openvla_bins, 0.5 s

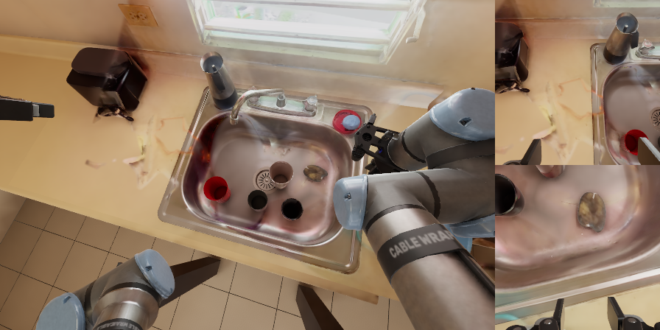R 327 28 575, 8 31 95, 47 -85 24, 43. L -359 -97 353, 22 -16 96, 96 20 -18, 88. Camera 823, -12 -33 -94

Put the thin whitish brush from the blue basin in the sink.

169 163 117 129 126 131 108 128 128 128 128 128 128 255
